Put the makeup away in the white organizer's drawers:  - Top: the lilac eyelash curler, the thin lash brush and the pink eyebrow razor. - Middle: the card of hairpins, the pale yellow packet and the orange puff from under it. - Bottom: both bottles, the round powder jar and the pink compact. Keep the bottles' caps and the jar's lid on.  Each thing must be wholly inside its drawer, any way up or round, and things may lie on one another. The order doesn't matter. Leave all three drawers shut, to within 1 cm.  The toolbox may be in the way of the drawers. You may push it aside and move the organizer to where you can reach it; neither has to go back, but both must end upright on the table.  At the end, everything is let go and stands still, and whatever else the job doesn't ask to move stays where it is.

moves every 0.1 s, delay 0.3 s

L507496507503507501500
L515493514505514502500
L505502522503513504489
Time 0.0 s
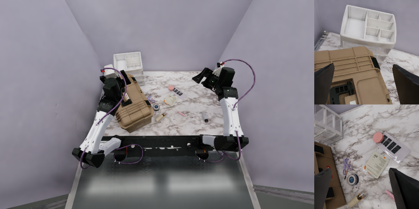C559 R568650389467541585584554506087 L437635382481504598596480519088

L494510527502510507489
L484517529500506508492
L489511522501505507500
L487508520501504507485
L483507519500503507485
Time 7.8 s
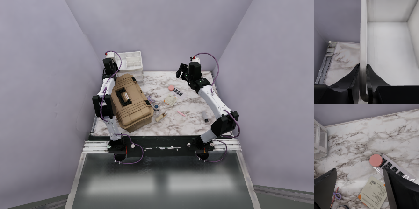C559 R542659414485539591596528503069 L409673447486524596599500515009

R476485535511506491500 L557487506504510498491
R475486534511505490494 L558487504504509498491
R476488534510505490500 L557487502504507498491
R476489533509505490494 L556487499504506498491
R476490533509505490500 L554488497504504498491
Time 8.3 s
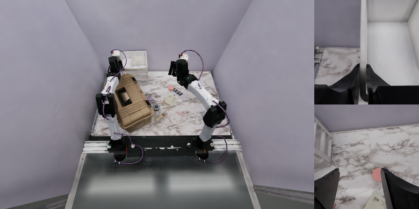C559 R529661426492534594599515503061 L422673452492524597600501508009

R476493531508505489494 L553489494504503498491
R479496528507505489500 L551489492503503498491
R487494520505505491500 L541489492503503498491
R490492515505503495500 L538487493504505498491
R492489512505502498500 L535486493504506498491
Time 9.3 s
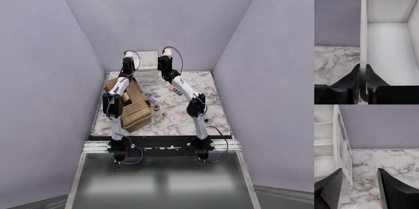C559 R511663443499524597600500501052 L442674451492522597600500508009

R500494501 L525488494503508499491
R502493501 L524491494502508499491
R502493501 L523494494502508500491
R502493501 L523495493501508500491
R501494500 L523495493501508500491
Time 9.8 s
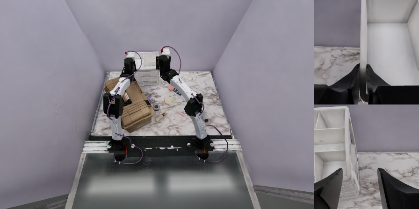C559 R509663445498523597600501501052 L445674451493522597600500507009

R500497500 L523494493501508500491
L523495493501508500491
L523495494501508500491
L523495494500508500491
L522495494500508500491
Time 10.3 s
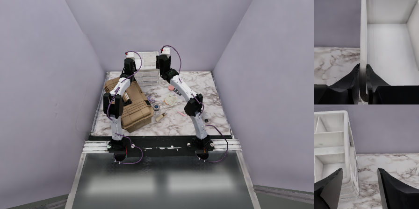C559 R509661445500521598600500500052 L445674451493521598600499507009

L520495495500507500491
L514495496500506500491
L506495498500503500491
L498496499
L493495500
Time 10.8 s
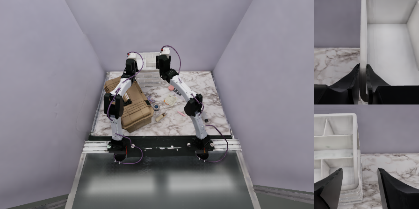C559 R509661445500521598600500500052 L450674449498521598600500503009

L493495501
L493495500
L493495500
L493495501
L493496501
L494495501
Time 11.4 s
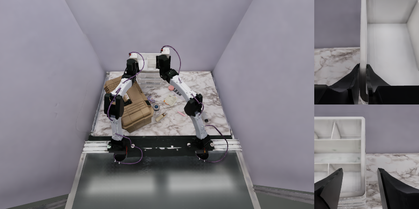C559 R509661445500521598600500500052 L453674449501521598600500499009

L494495501
L496495501
L496495501
L497495501
L497496501
L497496501
L497496501
L497496501
R500498503502501501500 L497496501501499500540
R500497506504501503500 L497496501501499500540
R499503512505502504500 L497493495500499500536
R499508516506502504500 L498502489496499501500
R497520515505502503500 L498507483495499501500
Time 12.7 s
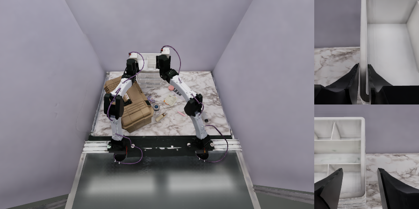C559 R509661445500521598600500500052 L452670449501519598600499499046

R500529513503502502500 L498509478495498501500
R503533508500502500500 L499525468489499502500
R505531504499502499500 L500542462484501503500
R507526502498502499500 L502556458479502504500
R507518501 L505561468479502504500
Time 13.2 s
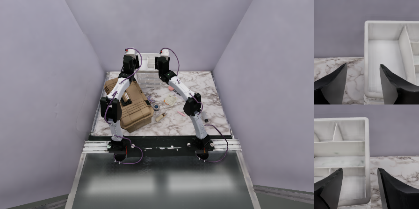C559 R507668448500519598600502500052 L451656442501511599600498499049

R508508501500502500460 L505561467477503504500
R508503501500502500460 L504559464476505504500
R508503500500502499460 L501561455473506504500
R503503499499499500486 L501556463476505504500
R502501496497499499491 L497548463477505504509
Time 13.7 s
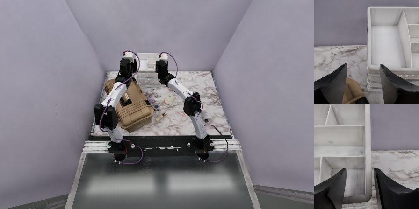C559 R507674448501520598600500499027 L449657430501519598600499499049

R503499495494498497491 L493547463476505504509
R504496493492498495491 L488549457473505504507
R505496493492499495491 L489548465476504504500
R504485498497498497491 L488545463476504504506
R502474502502496499491 L490544463475505504506
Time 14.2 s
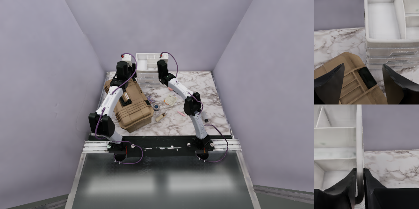C559 R509674448502522598600500498009 L448657415506530595600500494057

R500463506506494501491 L488543458473505504500
R501462506507495502491 L490539466477504503500
R509463509508495502491 L491531465478504502506
R517463512508496503491 L491528463478505502506
R524462514508497503491 L488527458476506502500
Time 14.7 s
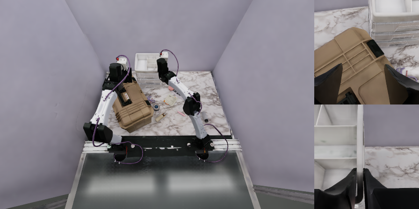C559 R508673448500527596600498500009 L441656400508544589600501491063

R522462512509498503491 L491529466479505502500
R526460512509499502491 L492529463478506501506
R531459513510500502491 L493529462477506501506
R538458515511501502491 L489527458475506501500
R536457513511502502491 L492527466478505501500
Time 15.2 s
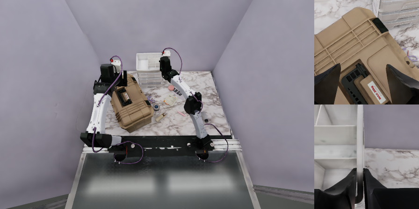C559 R512674451495529596600499506009 L437652388510551585599501488069

R541456512512504502491 L494527463477507500506
R546455511512505502491 L494527461476507500506
R551453511512506502491 L491524457474508499500
R548453509512506502491 L495525465477507499500
R557454508512507502491 L495523466477506498500
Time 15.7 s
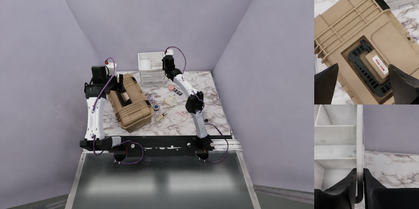C559 R517674455490528595599500511009 L432649374512560579599502483079

R563455505511507502491 L494522467477506497500
R555455503511506502491 L495522475479505497500
R556456503510506501491 L488515489485500497508
R555457503511506501491 L486512502489497497508
R551457501511505501491 L481505509493495497506
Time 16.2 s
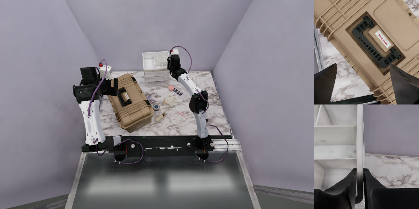C559 R527674457490528595599500511009 L427644362512566574598503481079

R557458500511505501491 L486510511492496496500
R563459501511505501491 L494521510489500495500
R554459501511505501491 L500529510486502494500
R558459501511506501491 L501532511485502494500
R559460501511506501491 L501531511485502494500
